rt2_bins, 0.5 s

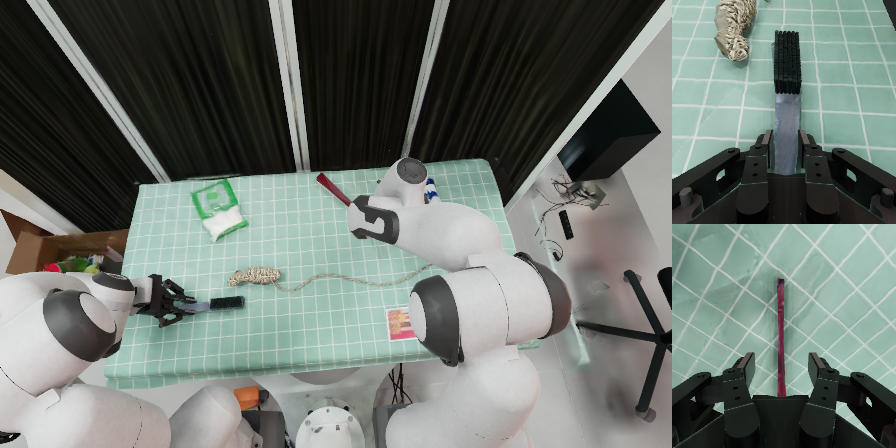R 577 -172 94, 15 14 -98, -66 75 0, 52. L 345 373 23, 4 -62 -78, -100 -7 1, 24. Camera 51 -33 1179, 42 -2 -91, -4 -100 0

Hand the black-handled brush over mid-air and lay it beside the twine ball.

0 129 128 128 128 128 128 100 128 128 127 128 128 128 255
